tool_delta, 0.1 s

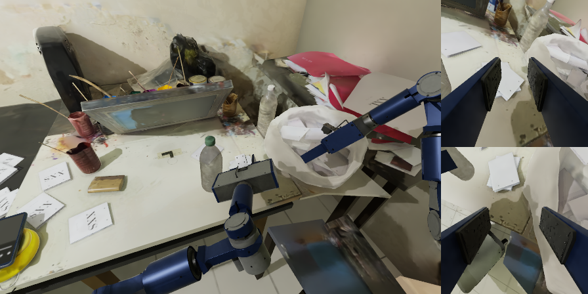R 278 447 459, -48 85 22, 72 24 65, 57. L 87 471 455, 18 40 90, 91 -41 0, 30. Base. Camera 605, 0 67 74, 100 0 0

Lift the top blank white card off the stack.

R511498513500500500501 L496498503501500500499 B500500499
